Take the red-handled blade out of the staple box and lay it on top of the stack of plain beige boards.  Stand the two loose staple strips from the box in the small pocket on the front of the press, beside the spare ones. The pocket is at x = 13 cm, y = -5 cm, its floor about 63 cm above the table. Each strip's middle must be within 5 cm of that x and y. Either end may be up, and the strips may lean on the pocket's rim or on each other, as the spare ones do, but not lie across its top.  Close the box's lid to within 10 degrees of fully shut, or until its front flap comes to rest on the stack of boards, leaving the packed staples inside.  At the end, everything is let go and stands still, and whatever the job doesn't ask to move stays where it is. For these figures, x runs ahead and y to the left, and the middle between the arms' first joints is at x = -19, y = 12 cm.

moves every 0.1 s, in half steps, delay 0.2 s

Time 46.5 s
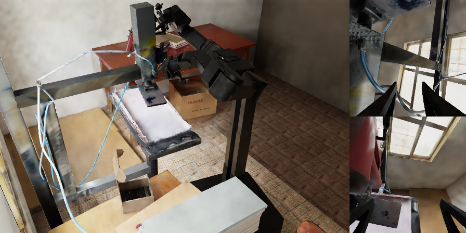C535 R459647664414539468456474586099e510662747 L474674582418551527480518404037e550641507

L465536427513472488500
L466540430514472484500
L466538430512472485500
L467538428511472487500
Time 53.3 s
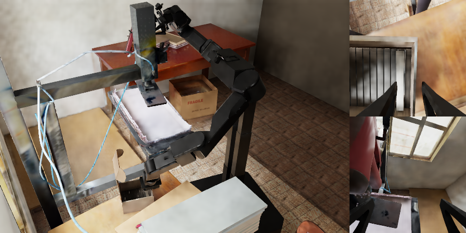C535 R459647664414539468456474586099e510662747 L464820539489594533596501530037e523725523

L515524495
L515522493495500496500
L514518492495500496500
L515518493496500494500
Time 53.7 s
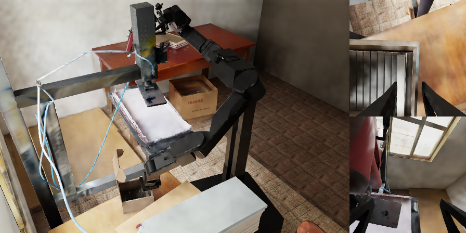C535 R459647664414539468456474586099e510662747 L463821540487593534595502530037e523726523

L515518493
L515516493
L512512496
L508508496
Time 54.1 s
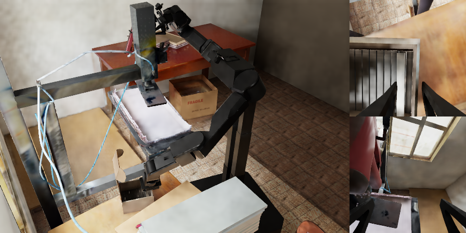C535 R459647664414539468456474586099e510662747 L464822540488594533595502530037e523726524

L503502497
hold
hold
hold
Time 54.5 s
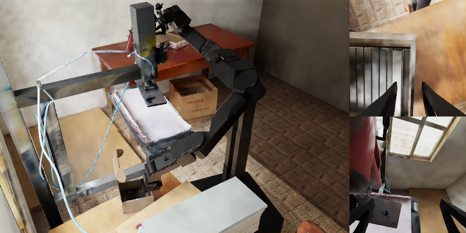C535 R459647664414539468456474586099e510662747 L465824539489594532595501530037e523727524

hold
L502504501
L501506503499500502500
L504510501
L508510503
L506510502499502502500
